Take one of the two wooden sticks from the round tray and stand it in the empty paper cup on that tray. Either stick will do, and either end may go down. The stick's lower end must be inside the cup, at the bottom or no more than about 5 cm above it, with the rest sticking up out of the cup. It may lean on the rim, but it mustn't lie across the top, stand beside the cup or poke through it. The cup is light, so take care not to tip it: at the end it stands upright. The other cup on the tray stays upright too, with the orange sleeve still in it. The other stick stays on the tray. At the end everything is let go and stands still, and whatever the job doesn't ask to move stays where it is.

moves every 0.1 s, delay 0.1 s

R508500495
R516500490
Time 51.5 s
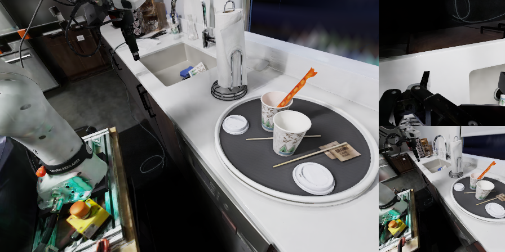C542 R440559428492598518463480591088e370462329

R536500477499501501500
R554501466498501501500
R570501455497502501500
R579500450496501502500
R582498447495501502500
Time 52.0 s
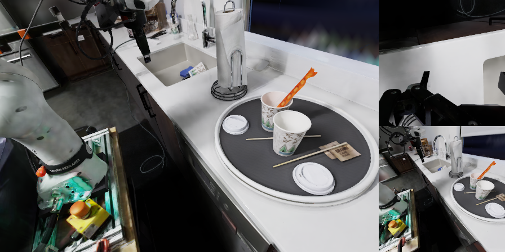C542 R458559416493598518466480592088e374460332

R584497447495501503500
R584496448495501503500
R584495448495500503500
R584494448495500503500
R584494447495500503500
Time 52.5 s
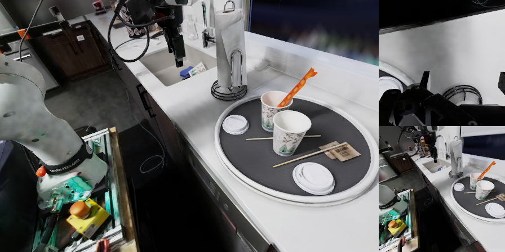C542 R488558396493599515470483594088e388458339

R583493446495500504500
R583492445495500504500
R583496444495500504500
R583499442495500503500
R581505441495501503500
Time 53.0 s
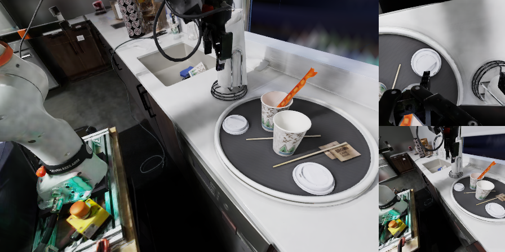C542 R516556375491599512473486595088e409459344

R580510440495501504500
R578514440495500504500
R578517440495500504500
R576519442495500503500
R574520444496500503500
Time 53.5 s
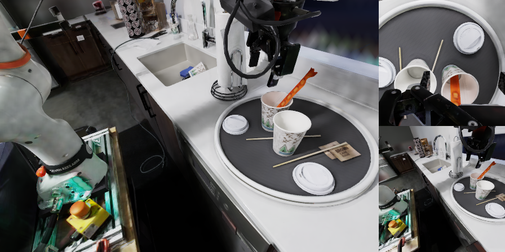C542 R543561352490599508476490597088e432468346

R567520451497500503500
R561518457498500503500
R550515466
R542512473500500502500
R532508481
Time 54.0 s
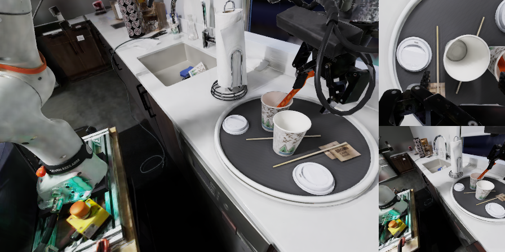C542 R562568336488599504478493597088e451481345

R524504486
R516501492
R510498496
R506497499
R503497500
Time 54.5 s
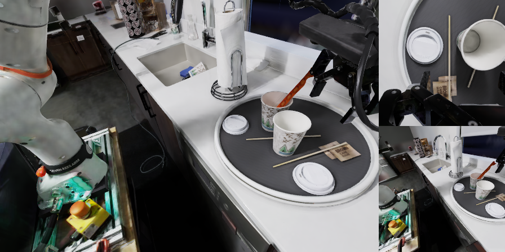C542 R567570332487599503479494598088e457488343

R502497499
R501498499
R501499499
hold
hold
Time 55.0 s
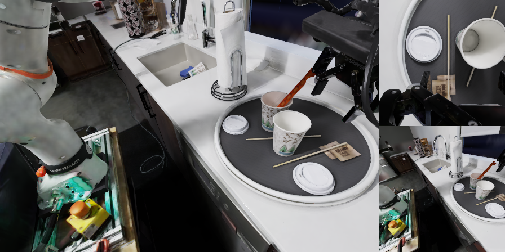C542 R568569332487599505478493597088e458489343

hold
hold
hold
hold
R503506500500500500460
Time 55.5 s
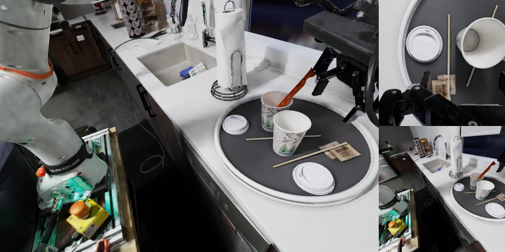C542 R568569332487599505478492597088e459490343

R506513500500500499460
R517528503500500497460
R528541505500500495460
R529556506500500495461
R525566507500500496471
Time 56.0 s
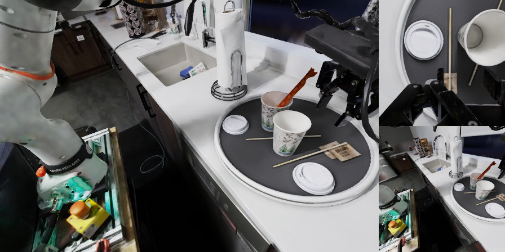C542 R572578333488599505478492597046e462494343

R518567507500499497480
R512563506500499497490
R508553505
R505545504
R503536504
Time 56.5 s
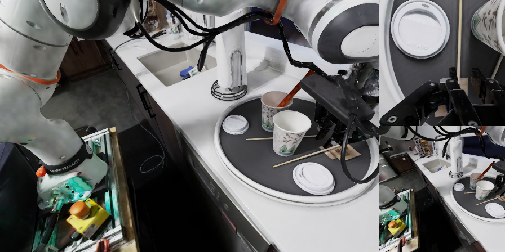C542 R576602334489599504477494597026e467504344

R501530504
R500522504
R500517504
R500510504
R500505504
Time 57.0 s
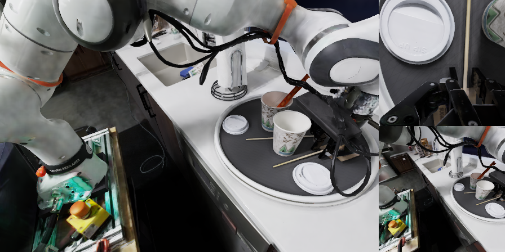C542 R576611334490599504477494597026e469508344

R500502503
R500501503
R498501503
R497500502
R496498501
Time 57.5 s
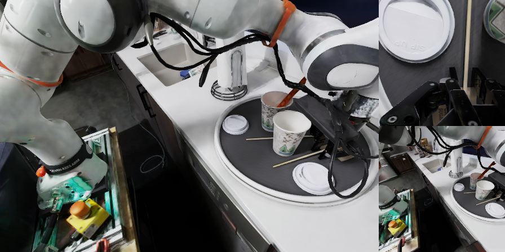C542 R577612335491600505477493597026e469508344

R496497501
R497497500
R498497500
R500498499
hold
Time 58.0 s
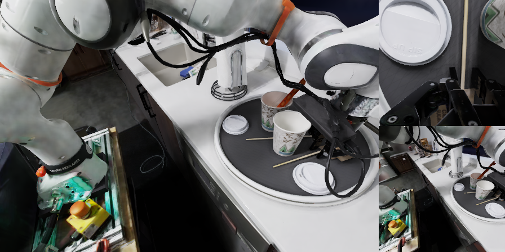C542 R576611336491599505477493597026e468507344

hold
hold
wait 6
R500501499500500500473
R500501499500500500473
R500501499500500500477
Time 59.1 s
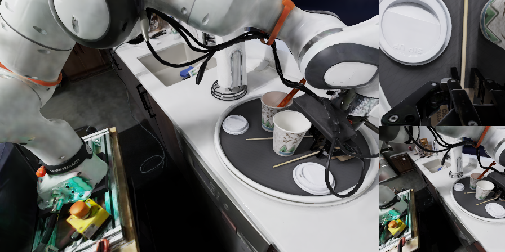C542 R576611335492599505477493597013e468506344

R501501500500500500486
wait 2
R501495500
R501489499
R502475497500501496496
R503462495500503492496
R503447491500505486496
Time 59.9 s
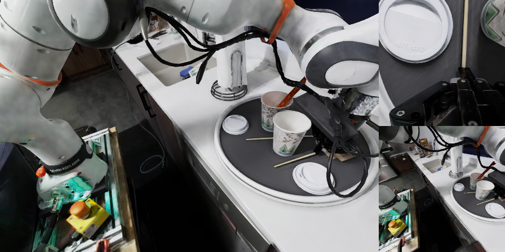C542 R578608335495600505477494597004e466503344

R499439488500507481496
R494435487501508478496
R488435487502509476496
R483435490502510475496
R479435494503510474496
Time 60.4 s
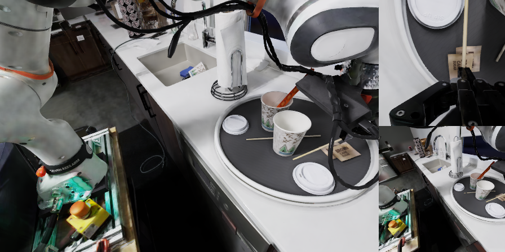C542 R584586329525597503484501599004e456487343

R474432500503510474496
R470429503503510474496
R467432511503510475496
R466437516504510475496
R466451522504510476496
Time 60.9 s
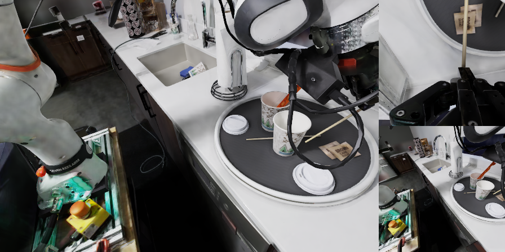C542 R582560330557582499494505600004e439471344

R468463524504510477496
R472476523504510480496
R476484520504509482496
R481490516503507486496
R484492512503506488496
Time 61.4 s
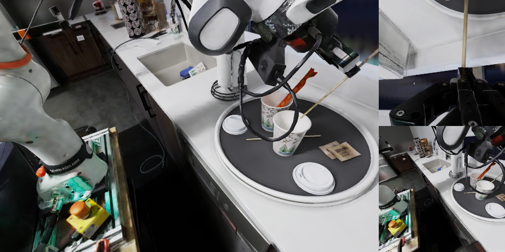C542 R576550340577564495503504600004e429465347

R488493508503505491496
R490494504503505493496
R493495499503505496496
R495496496503504497496
R496496494502503498496
